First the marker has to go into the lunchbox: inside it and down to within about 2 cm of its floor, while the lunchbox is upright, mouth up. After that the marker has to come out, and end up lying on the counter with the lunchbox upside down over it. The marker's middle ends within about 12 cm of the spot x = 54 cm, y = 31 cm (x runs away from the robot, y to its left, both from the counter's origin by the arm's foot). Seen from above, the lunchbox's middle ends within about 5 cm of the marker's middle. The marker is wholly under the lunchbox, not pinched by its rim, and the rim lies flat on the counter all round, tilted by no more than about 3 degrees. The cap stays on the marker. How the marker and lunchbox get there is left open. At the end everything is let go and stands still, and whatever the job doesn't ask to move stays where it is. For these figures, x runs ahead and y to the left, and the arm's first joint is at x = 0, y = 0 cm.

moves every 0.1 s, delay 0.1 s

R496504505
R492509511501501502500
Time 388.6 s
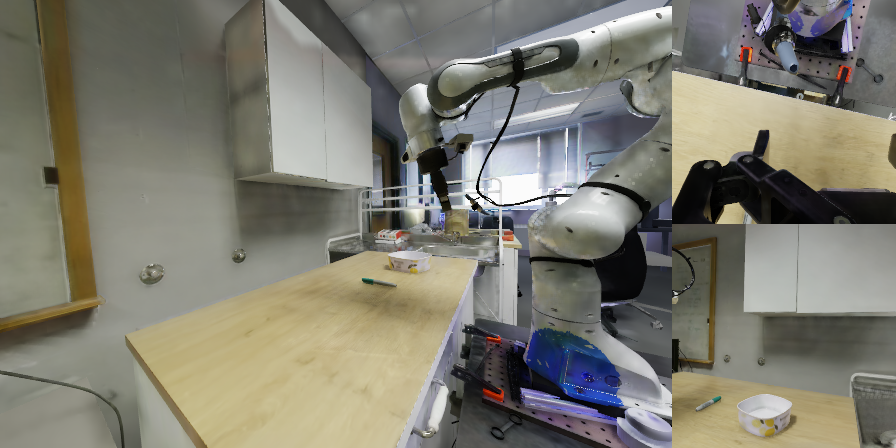C504 R578505405525597492457503410088e665445356

R482519523501502503493
R474528534502503505493
R465538548503505506487
R460545558503505506493
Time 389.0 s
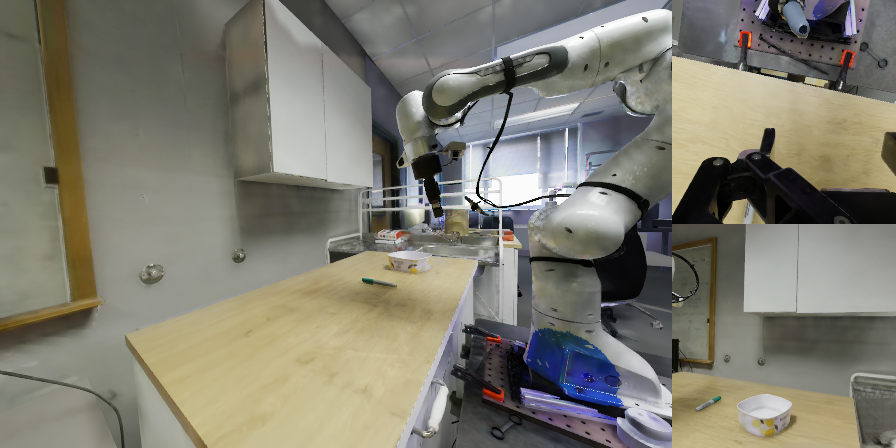C504 R573510410520598493456502410080e663443358

R456549563503506507487
R455551565503505507493
R454551565504505507488
R454551566504504507493
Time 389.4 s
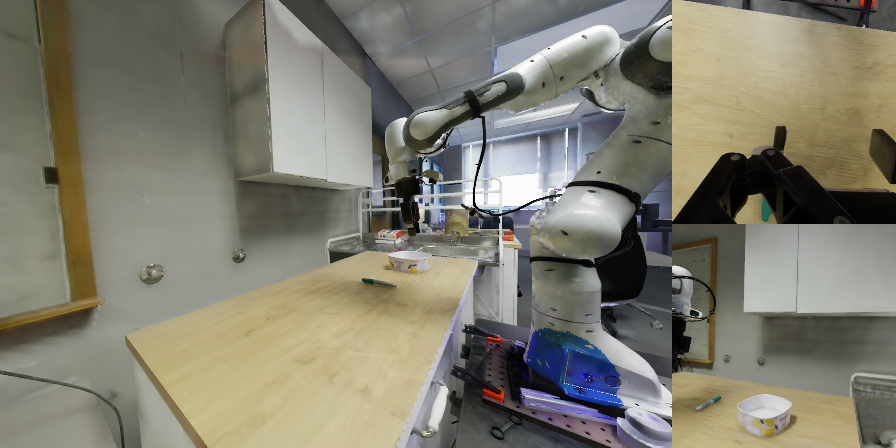C504 R558526429510599495449501414065e649437366

R457546561504504506489
R460541558503503505495
R465532550503502504493
R469526544502502504500
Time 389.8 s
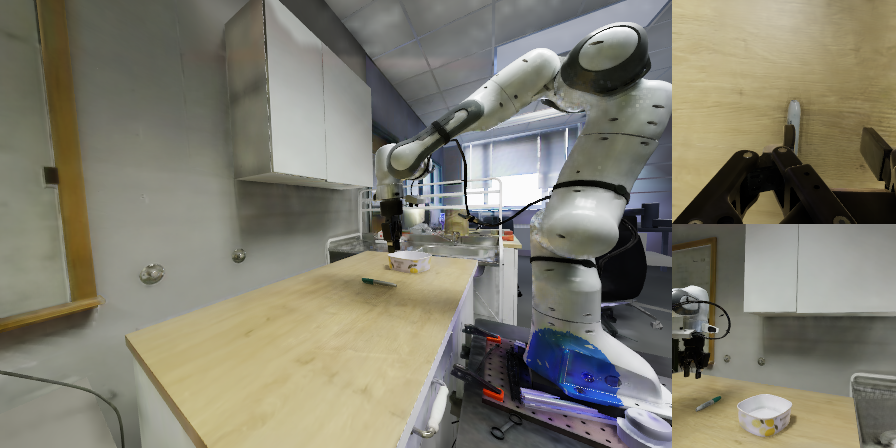C504 R548539442504600498445501416054e637434374

R477517533502501503500
R482511525
R488504517
R492500512
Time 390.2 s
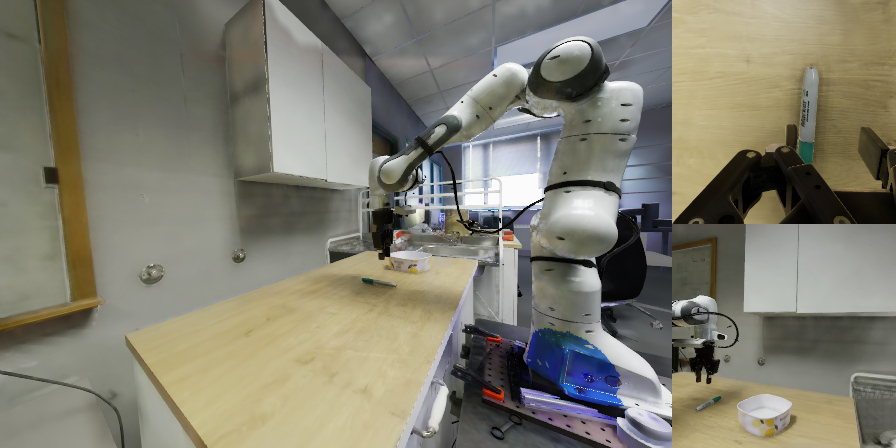C504 R542545451502600500444501417051e628434381

R495498509
R497497507
R498498506
R498499503
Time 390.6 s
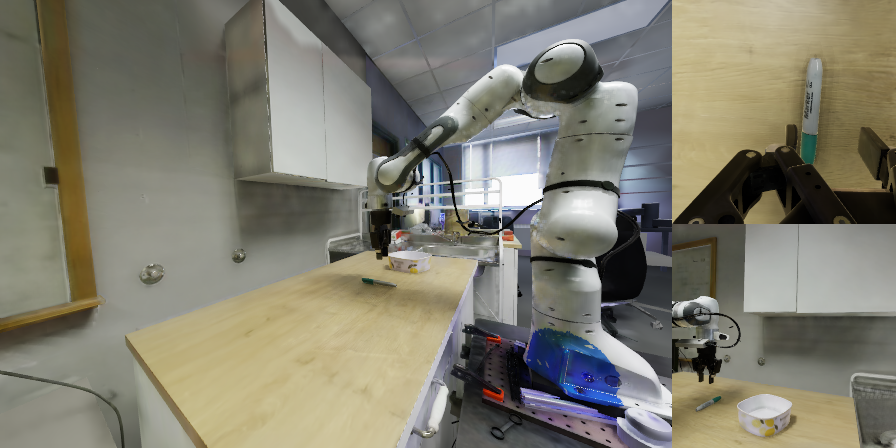C504 R541545452501600500444501417051e627434382

hold
hold
hold
hold
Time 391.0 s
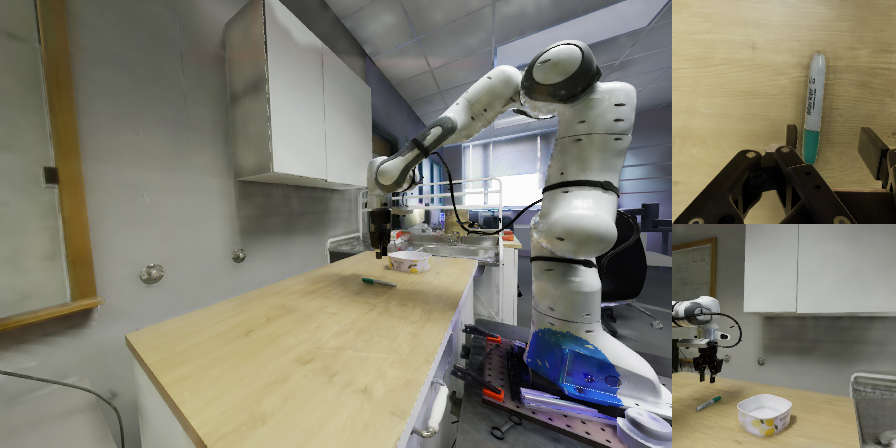C504 R540545453501600500444501417051e626434383

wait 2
R498506501
R497512502
R494527504500501500488
R492539505500502500488
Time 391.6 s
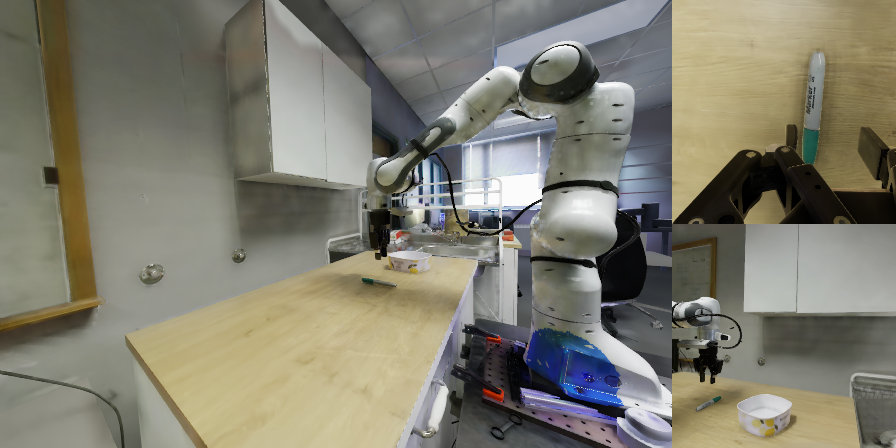C504 R540546453500600500444500417050e625434384

R493550505500502500490
R495556503
R498550501
R501543499
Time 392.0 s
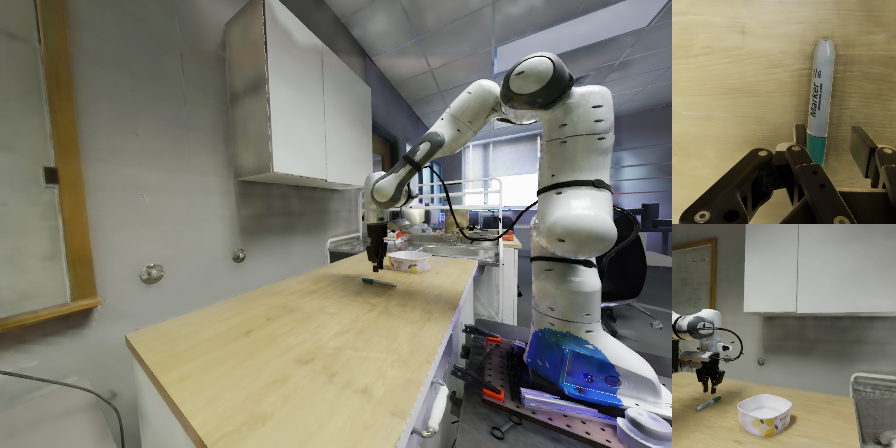C504 R537559455500600500444500417038e618436389

R502531498
R502522498
R503513498
R503508497
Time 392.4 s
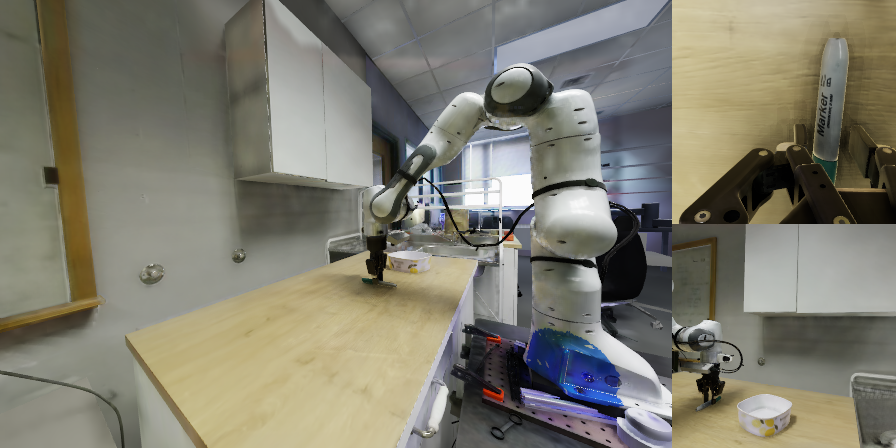C504 R536569456500600500443500418038e612437393

R503505497
R504503497
R504502497
R504501497
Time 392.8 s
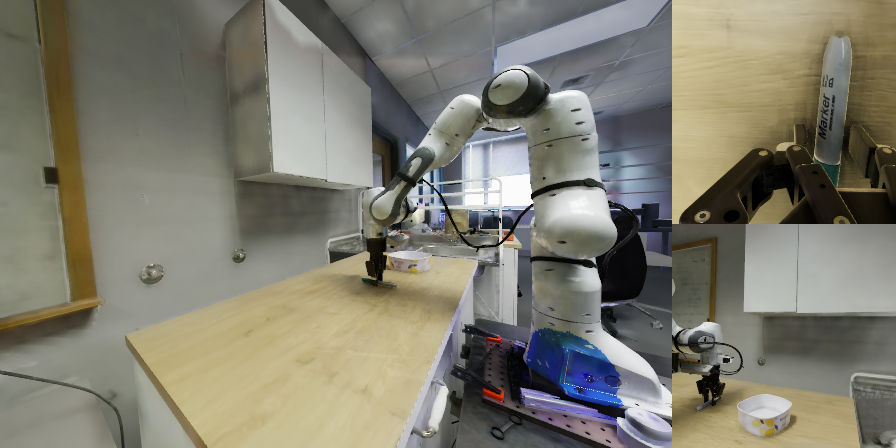C504 R536571456500600500443500418038e611438393

R504501497
R504501497
R504501497
R503500497
R503499497
R503499497
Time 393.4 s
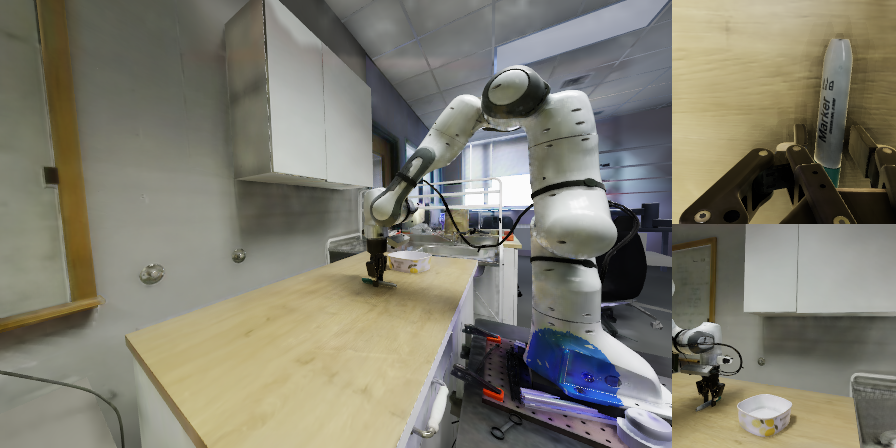C504 R537571456500600500443500418038e611438393

R503499498
R502499498
hold
hold
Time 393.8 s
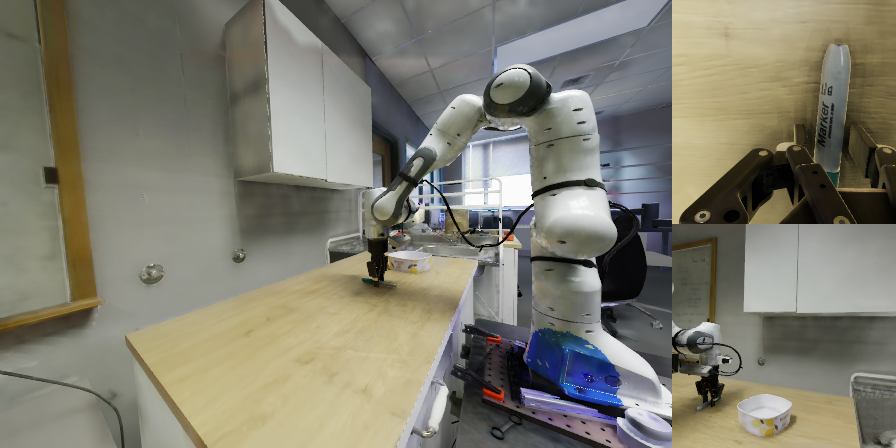C504 R537571455500600500443500418038e612437393

hold
hold
hold
R499499501500500500462
R499499501500500500462
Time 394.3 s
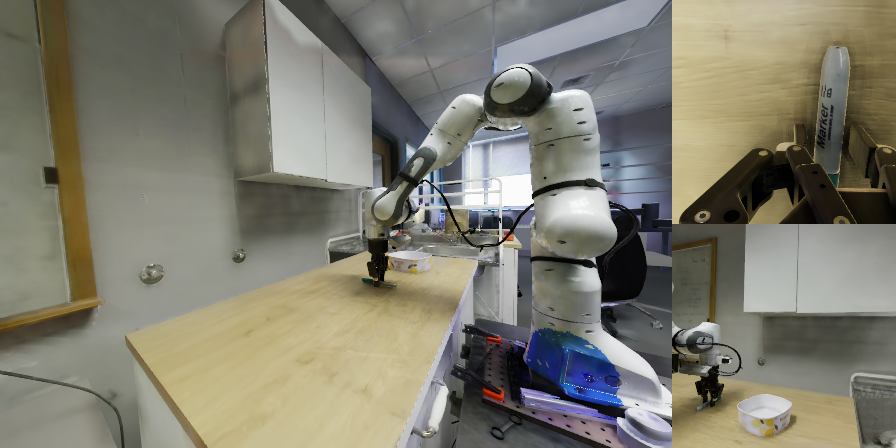C504 R537571455500600500443500418037e612437393

R499500501500500500465
R500501500499500499476
R500501500499500499482
R500501500499500499482
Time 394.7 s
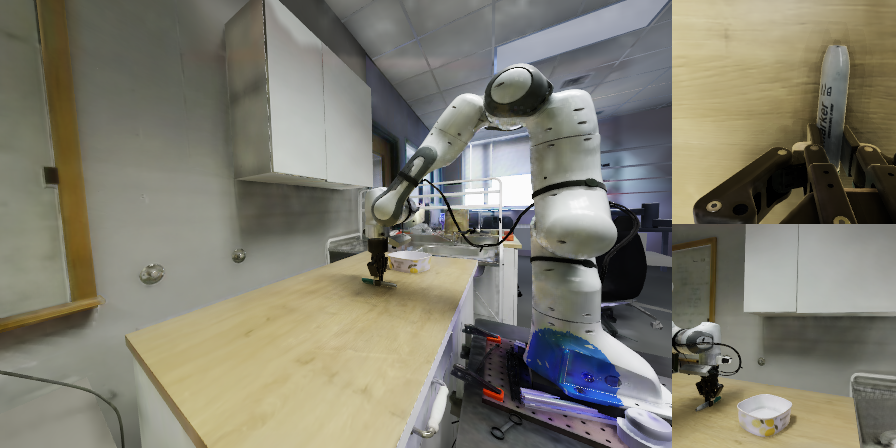C504 R537571455500600500443500418018e612437393

R500501500499500499482
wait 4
R499496501
R498491501
R498477502
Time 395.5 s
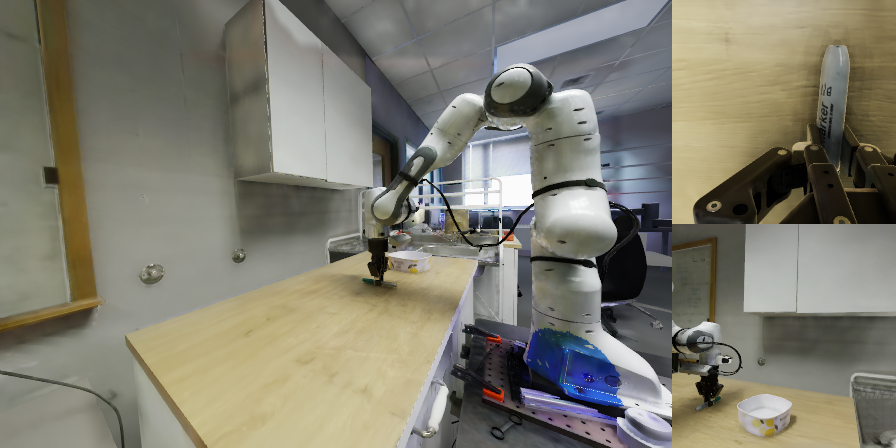C504 R538571455501600499443500418018e612437392

R498463502
R503442507501498501490
R510425512502497502490
R525425527502492502490
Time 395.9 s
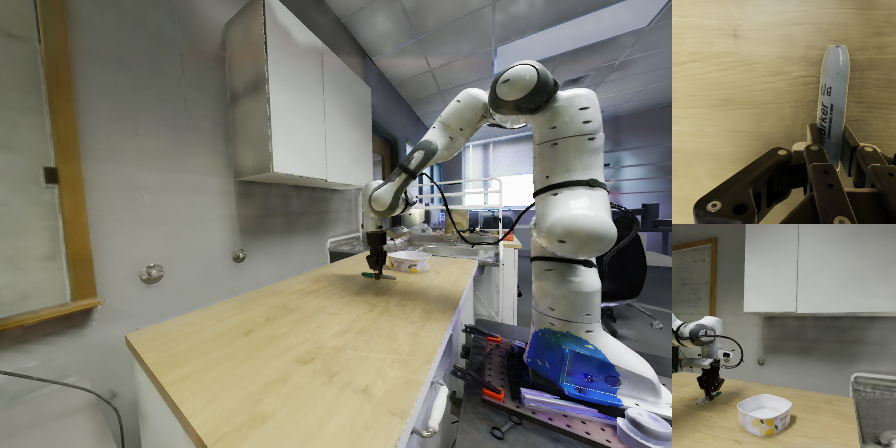C504 R537562456502600498442500418018e615436391

R539432540502488502490
R552455553502484501490
R558474560502482500490
R559490563502481500490
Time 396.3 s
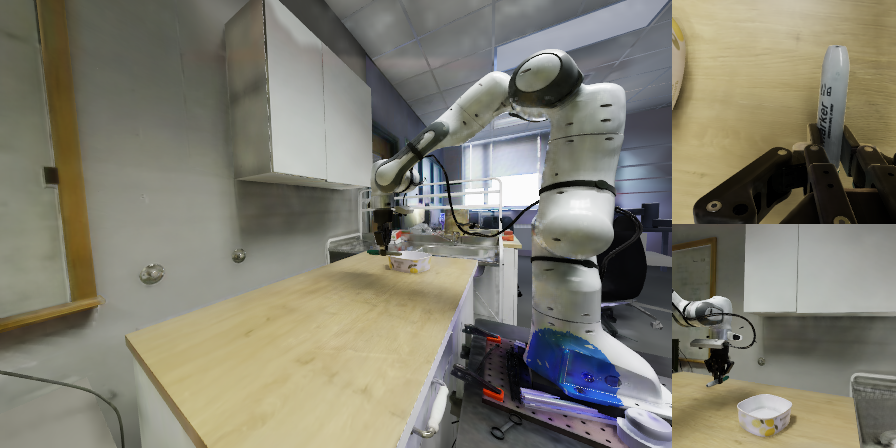C504 R547544467500600499450499413018e624435387

R558498564502480499490
R556500565502480499490
R554501567502479499490
R549501564501480499490
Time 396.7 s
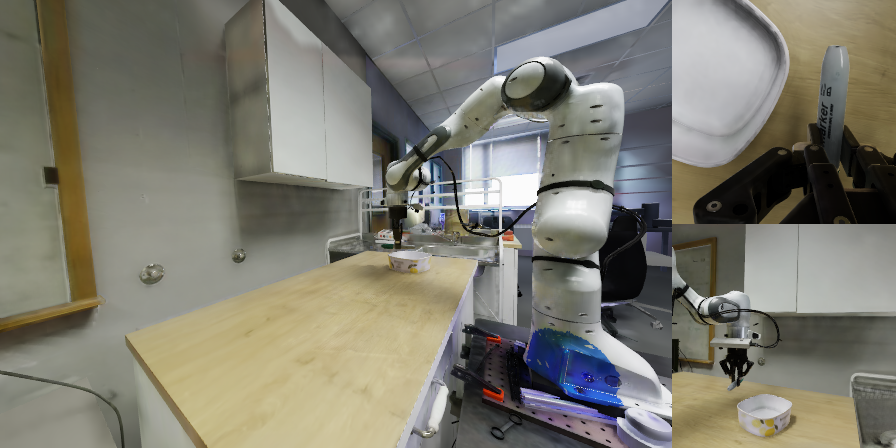C504 R566542485499600499465499406018e626435390

R544501560501482499490
R534501550501485499490
R526501542501487499490
R516500531500490500490
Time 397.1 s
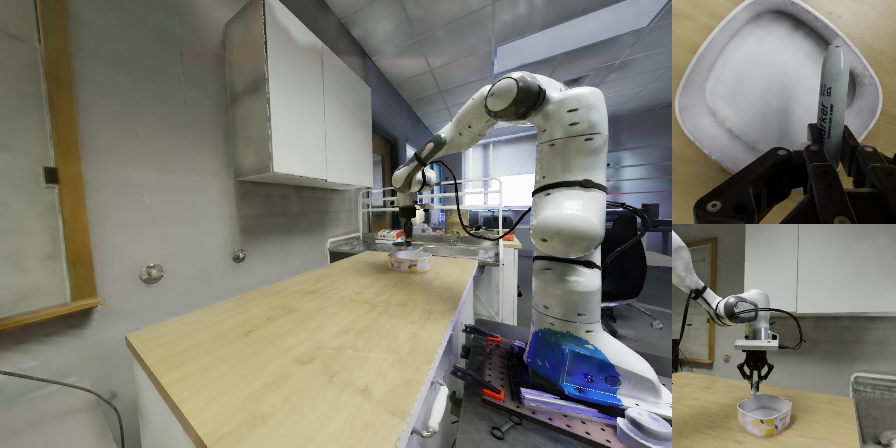C504 R581543501500600500480500402018e623436396

R509499523500492500490
R503498515500494501490
R500498510501496501490
R498498507501497501490
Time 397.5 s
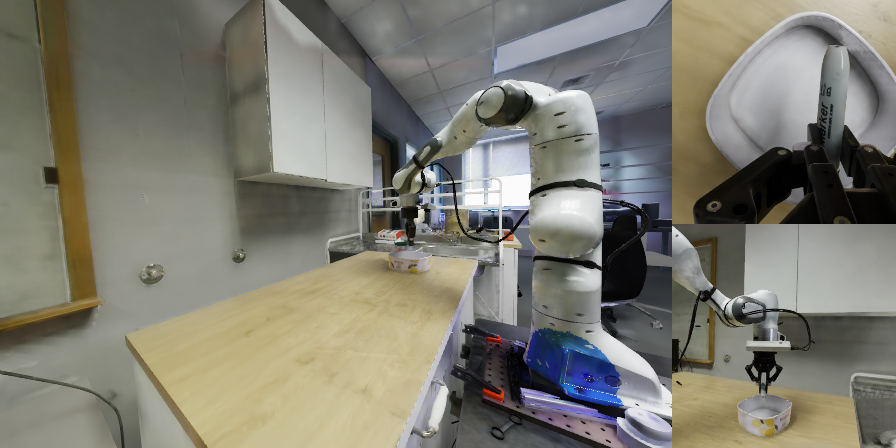C504 R585543506501600499486499401018e621437400

R498498506
R498498505
R498498505
R499498505
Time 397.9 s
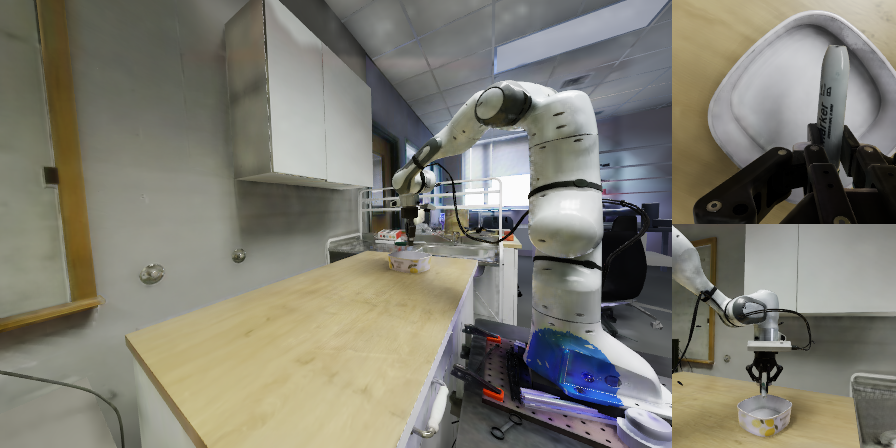C504 R585543507501600499486499401018e621438400

R499499504
R500500503
hold
hold
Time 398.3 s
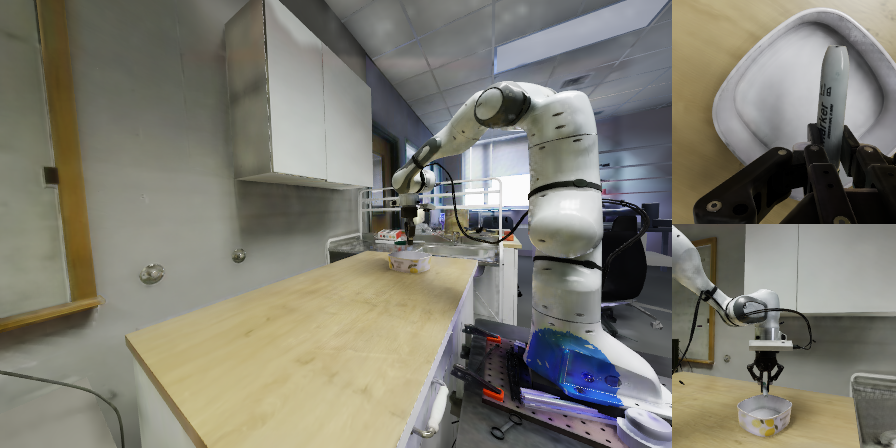C504 R584543508500600500488500401018e621438401

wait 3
R499506501
R498513501
R498527502
R497540502
R498550501
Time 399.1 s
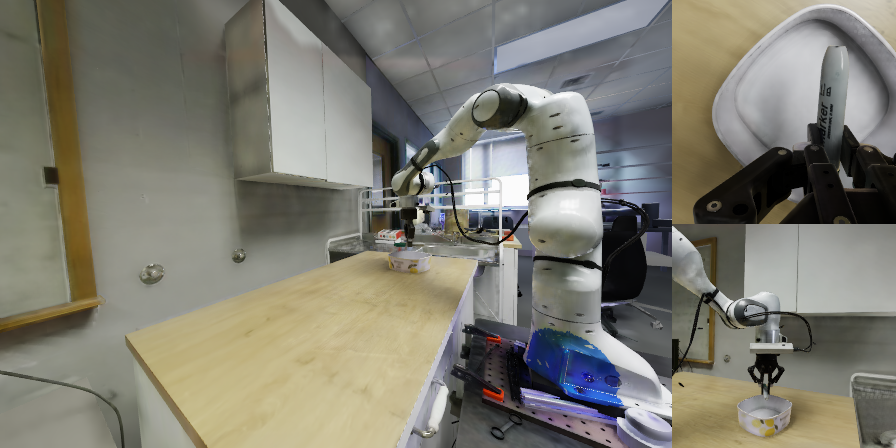C504 R584546508500600500488500401018e619438402

R499555499
R500550498
R500542497
R500530497
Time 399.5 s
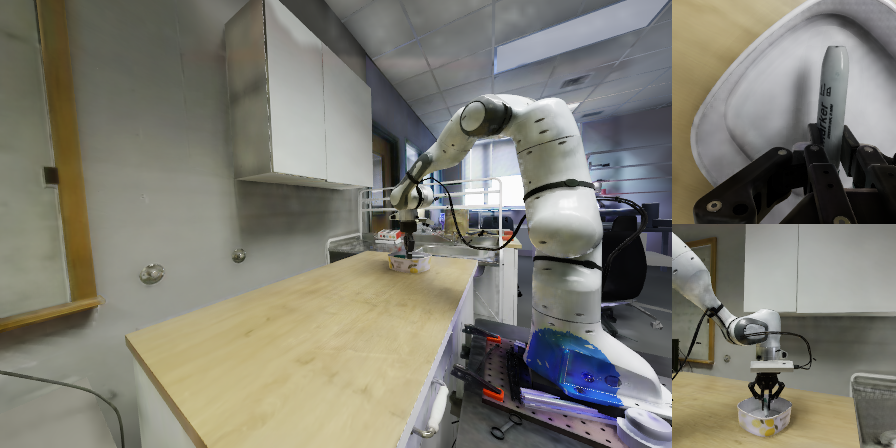C504 R584561509501600499487499401018e615441407

R499521497
R498513497
R498509496
R497505495
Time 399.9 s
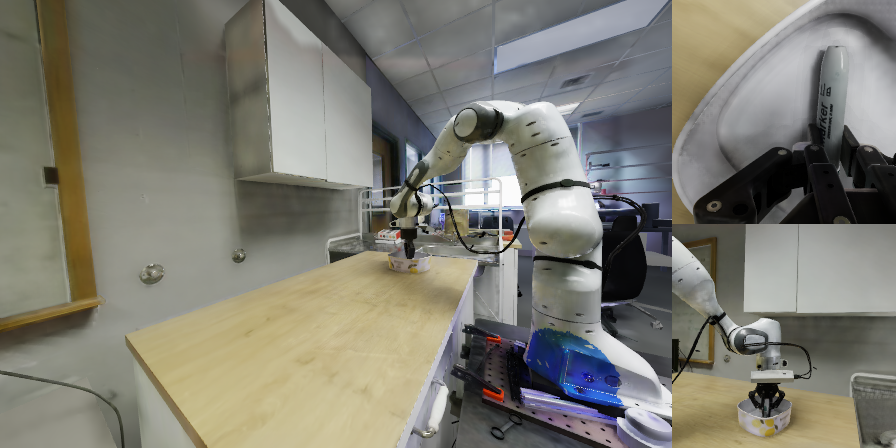C504 R584568510501600499487500401018e612443410

R497503495
R497502495
R498502495
R498502495
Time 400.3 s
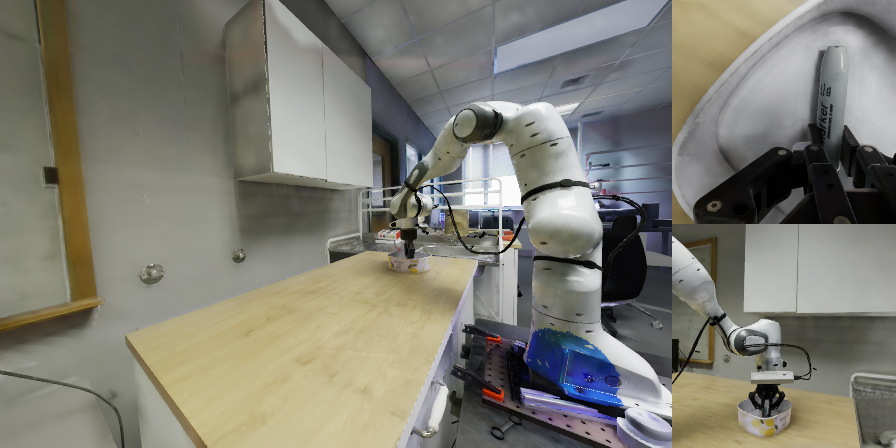C504 R584569510501600500487500401018e612443411

R499501495
R499500496
R499499496
R500499496
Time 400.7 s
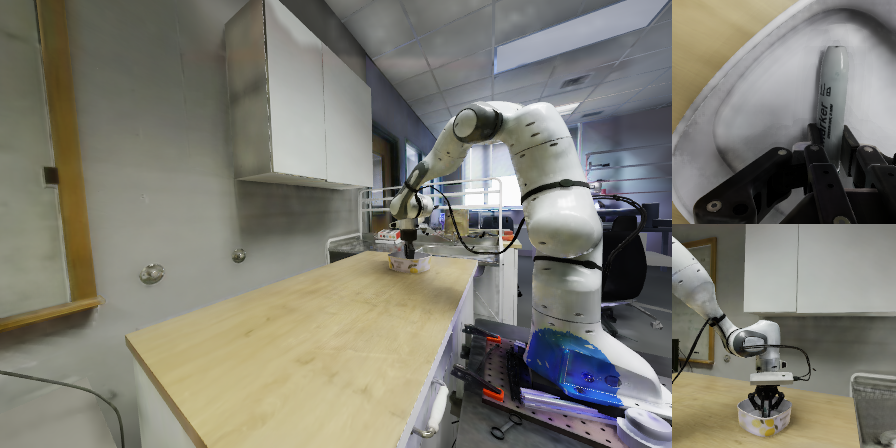C504 R584569509500600500488500401018e612443411

R500499496
R500499497
hold
hold
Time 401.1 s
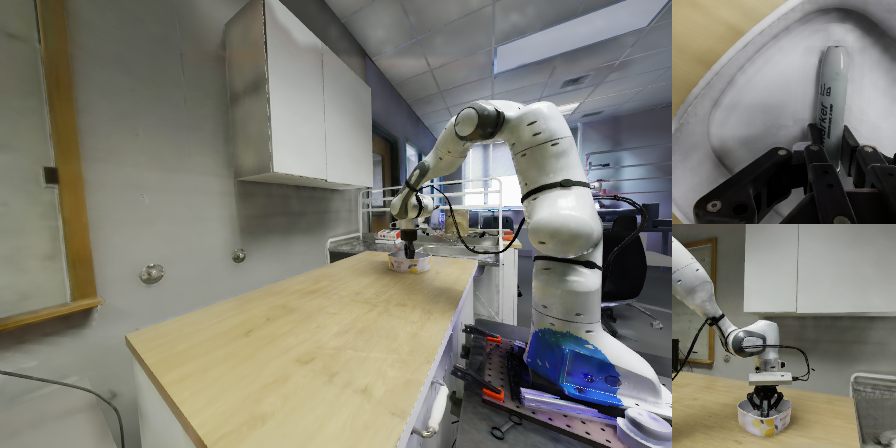C504 R583569508500600500488500401018e613443410

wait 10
R501491501
R501483501
R501464501
R502448500
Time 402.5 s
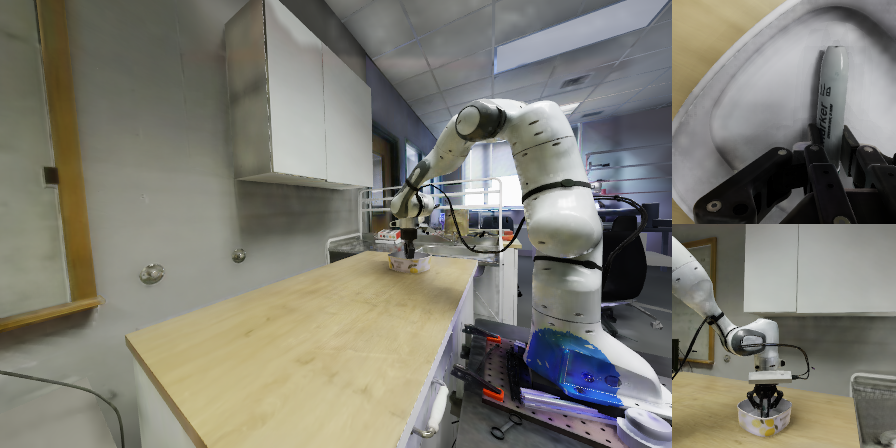C504 R583567509499600501488501401018e614442409

R497430492
R493419485
R476434465499500498490
R460455447499499498490
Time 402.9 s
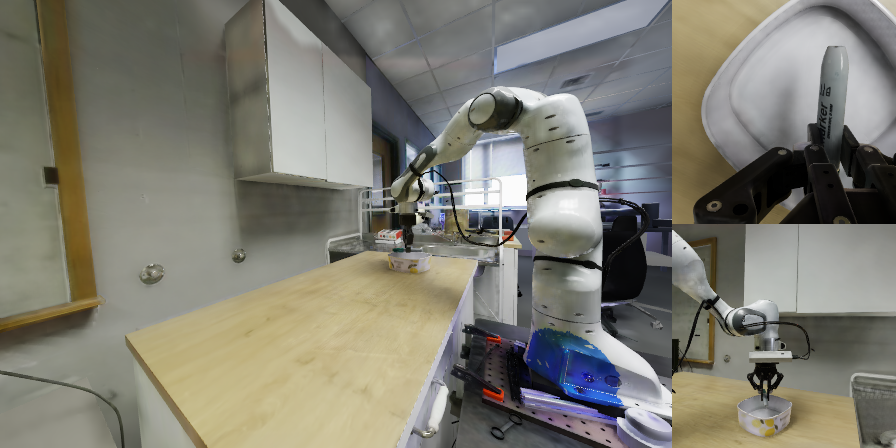C504 R581548508498600501489501401018e619439402

R447480433498498497490
R443499425498498496490
R444507424498498496490
R447509425499498497490
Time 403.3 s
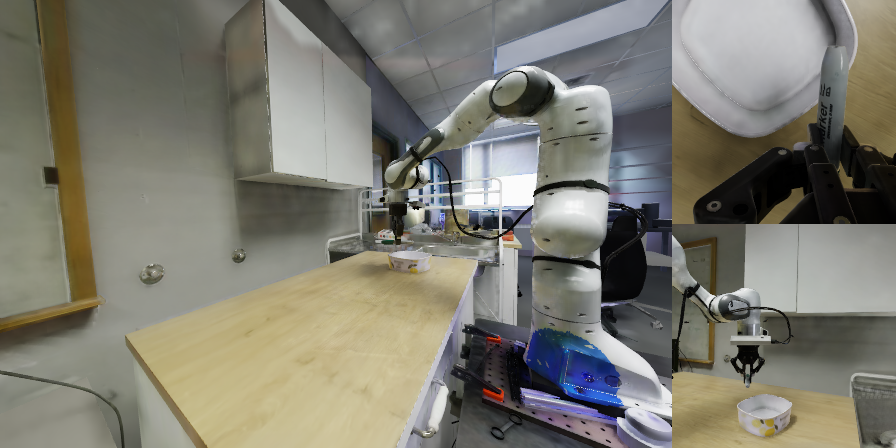C504 R561540488498600500493500400018e623435392

R448507427500498497490
R448506429501498498490
R447506431
R446506432502498499490
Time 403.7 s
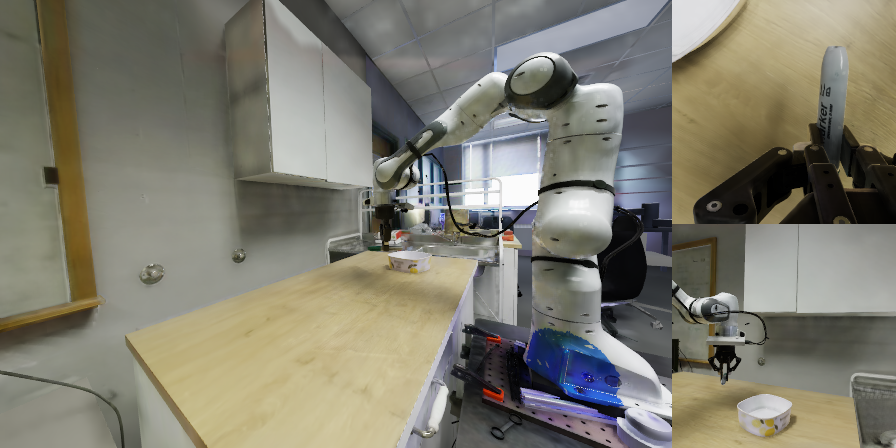C504 R546541468499600499497499400018e624435387

R445507433
R444507434501498499490
R443508434
R441509435500499499490
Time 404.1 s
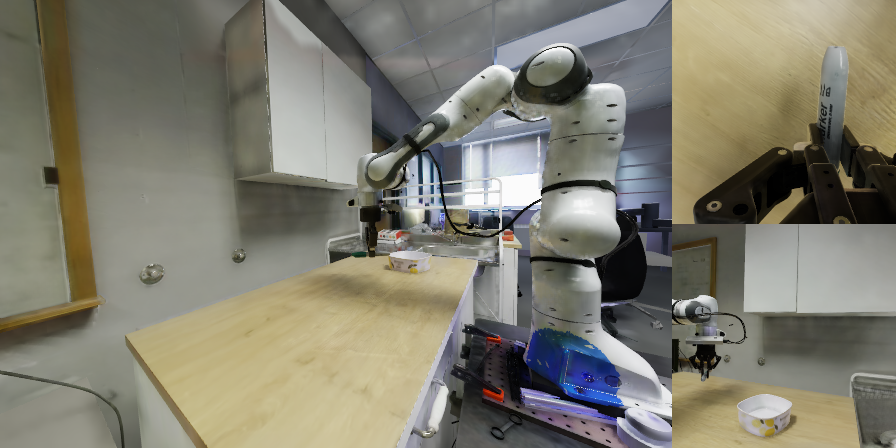C504 R529542447500600500501500400018e622435384

R438510435500499499490
R434510436500499499490
R431511436499499499490
R430512437499499499490
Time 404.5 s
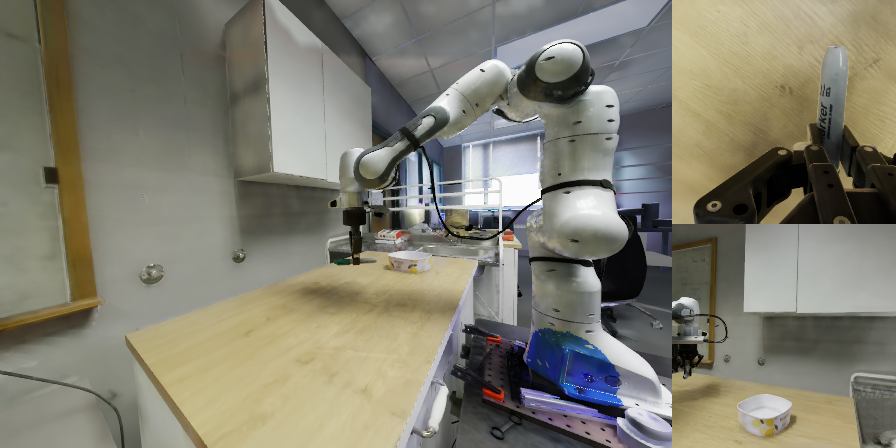C504 R512543425500600501504501400018e616435383

R432524440
R434535443499499499490
R447551458
R459562472
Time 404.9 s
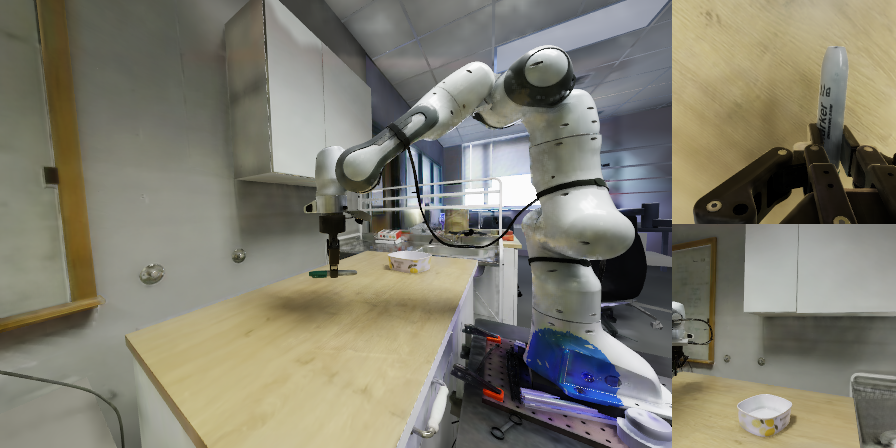C504 R495548405499600499507500400018e606438384

R474561488
R483556497
R488542501
R491531502
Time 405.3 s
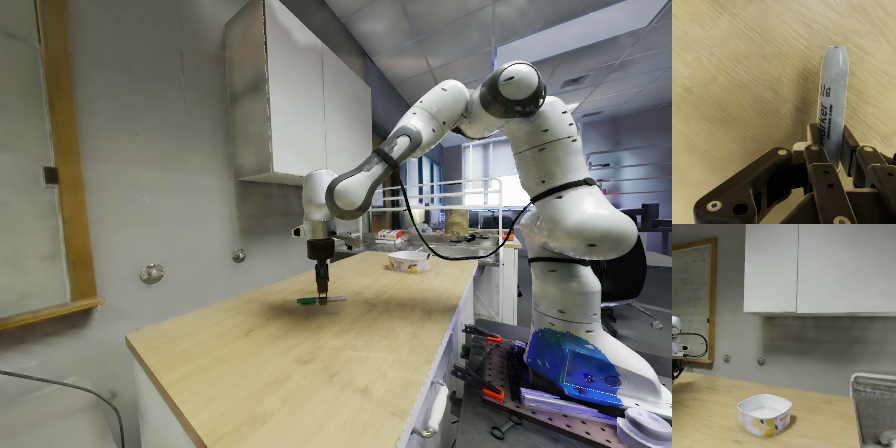C504 R488566400499600498508498400018e594443387

R493521502
R494515502
R494511502502501499525
R495508502502501499525
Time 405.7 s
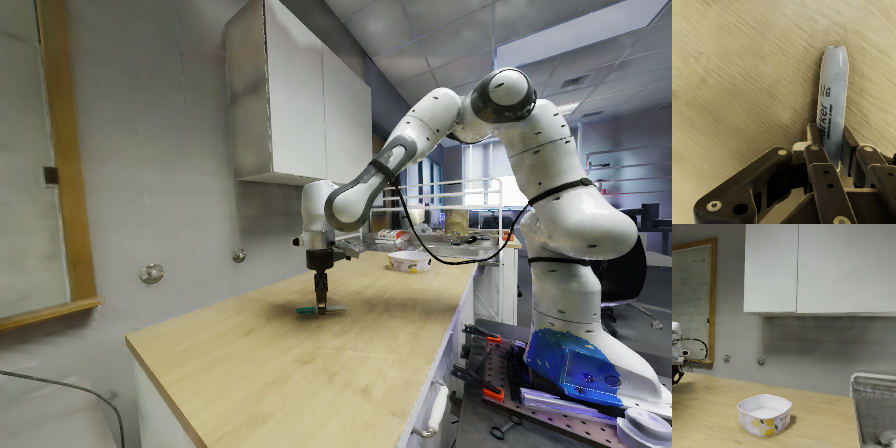C504 R488570400499600498508498400018e591445388

R495507502502501499525
R495507502502501499515
R495507502502501499506
R495507502
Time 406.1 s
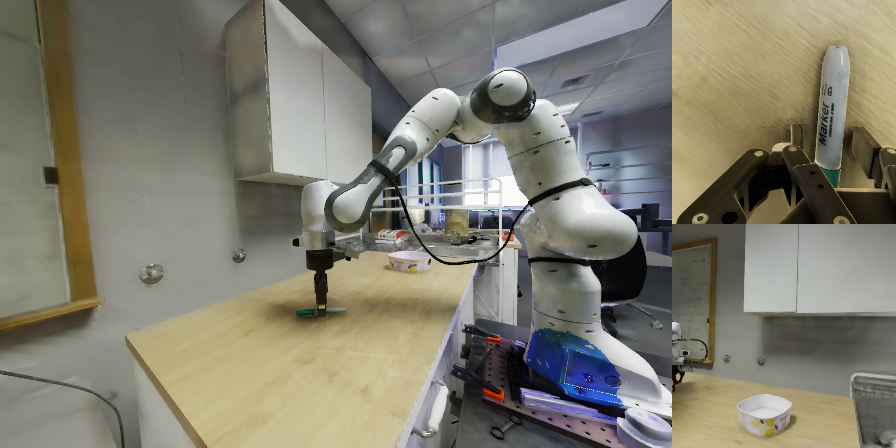C504 R487570400499600499508499400042e591445388

R496507501
R497505501
R498503501
R499502501
